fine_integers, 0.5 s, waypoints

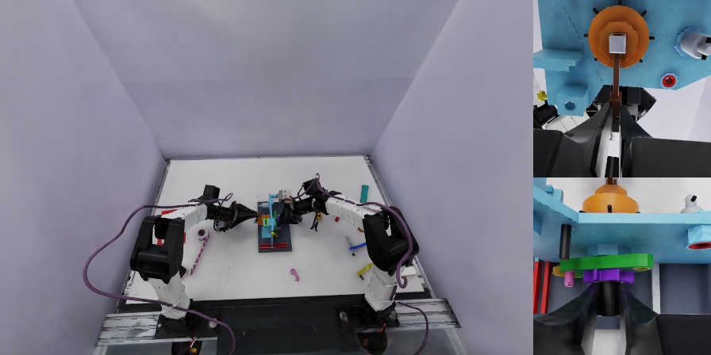R 343 -34 86, -3 87 -49, 100 1 -5, 20. L 343 82 129, 0 -89 -46, 100 2 -4, 9. Camera -55 41 878, 62 -2 -79, -4 -100 0
34269,-3425,8569,-15832,-15479,-8706,1985,34300,8152,12924,15189,15941,-9681,908

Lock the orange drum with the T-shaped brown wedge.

34256,-3421,8598,-15833,-15500,-8686,784,34359,8343,12888,15254,15926,-9476,0
